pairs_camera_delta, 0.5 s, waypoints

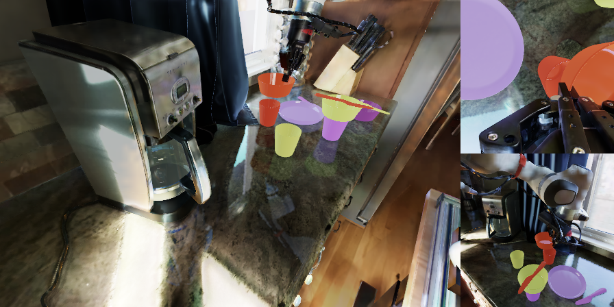R 191 -257 760, -18 87 46, -71 21 -67, 2. Camera 428, 1 -79 -61

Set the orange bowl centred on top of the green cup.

position x=+17 y=+72 z=-96 rotation rx=+0.0 ry=+0.2 rz=+0.2 grip=-2
